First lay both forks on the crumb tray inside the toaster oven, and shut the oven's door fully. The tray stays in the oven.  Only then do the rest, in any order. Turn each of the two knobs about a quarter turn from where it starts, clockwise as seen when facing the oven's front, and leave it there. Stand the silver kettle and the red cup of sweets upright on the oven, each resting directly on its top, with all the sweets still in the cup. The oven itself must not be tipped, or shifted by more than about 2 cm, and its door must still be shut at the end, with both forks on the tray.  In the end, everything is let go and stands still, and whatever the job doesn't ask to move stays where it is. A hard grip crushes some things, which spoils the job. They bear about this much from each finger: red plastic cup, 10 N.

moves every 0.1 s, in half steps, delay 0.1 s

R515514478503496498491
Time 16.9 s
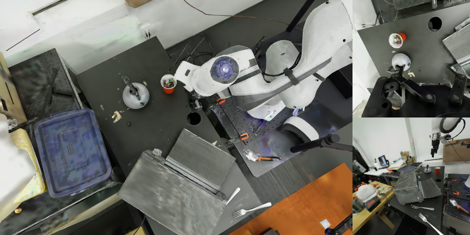C574 R511716334474595518527525407089e638620355

R528530456507494496491
R542542437510492494494
R537536447509494495500
R537538444510494494492
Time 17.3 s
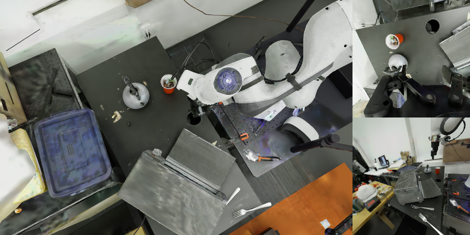C574 R514719329475595521531528409080e637620354

R539538443510494494492
R546544435512492493494
R537536447508494493500
R538538446509496492492
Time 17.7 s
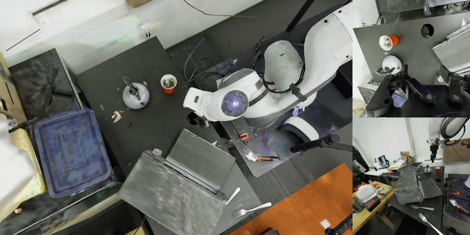C574 R520725320476594525536532412072e635619353

R541538442509496492492
R546544435511494491494
R538536446509496492500
R540536445509496492491
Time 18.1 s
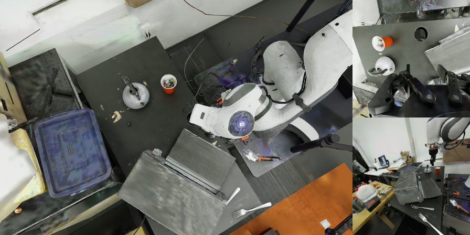C574 R526731312477593528541536416063e631617352

R540536441511496491491
R543540430513494490494
R533530440511496491500
R533532437511496491492
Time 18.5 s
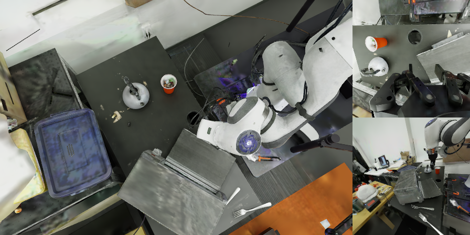C574 R532737304477592532545539420054e626615348

R535534436511496491492
R540540429513494490494
R533532440511496491500
R532534438514496492492
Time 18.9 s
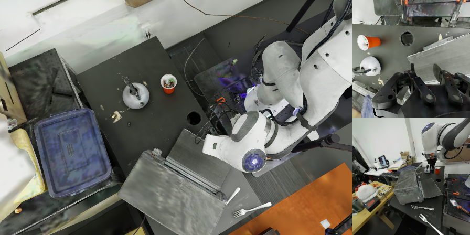C574 R538743296479591535550541423046e619614344

R531534437514494492492
R536540429517494493494
R529532442515496494500
R532534438514496492493
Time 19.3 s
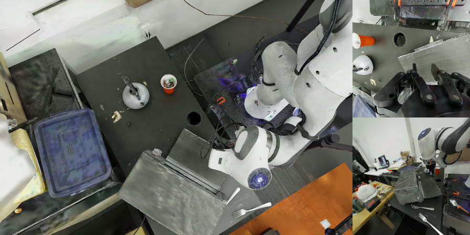C574 R544748287480590539554543428038e610613338

R532536436514494492493
R537540428514492492495
R530532439510494494500
R533534437509496492492
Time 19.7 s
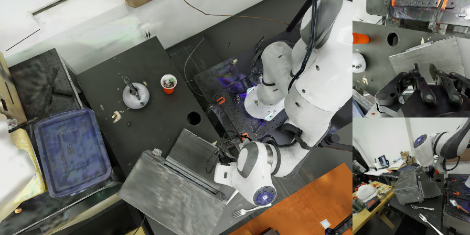C574 R550754279481589542559544432031e600614331

R534536435509496492492
R540538429510494490494
R533530440509496492500
R536532438508496491500
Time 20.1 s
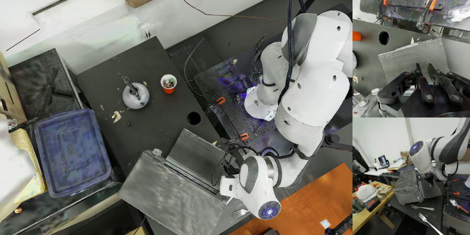C574 R556759270484588544563544436023e590617325

R538534437506496490500
R545538429506494490500
R535530444507496492500
R537530440504496491500
